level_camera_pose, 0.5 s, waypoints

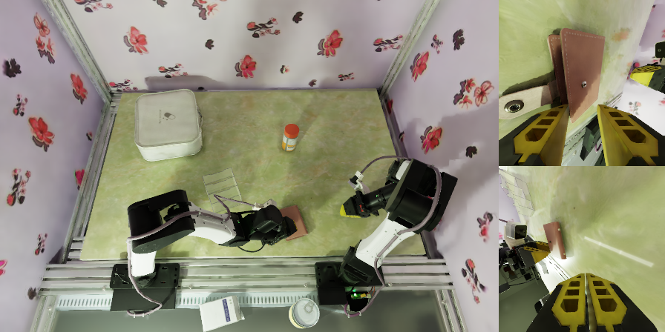R 308 918 355, -70 71 -10, 70 71 9, 0. L 127 940 300, 71 67 19, 65 -74 18, 35. Camera 972, 0 87 50, 100 0 0
R577730339430571490570571509000 L532735325571567519565426518035

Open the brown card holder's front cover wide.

R577730339430571491570570509000 L537728326571568519565426518036
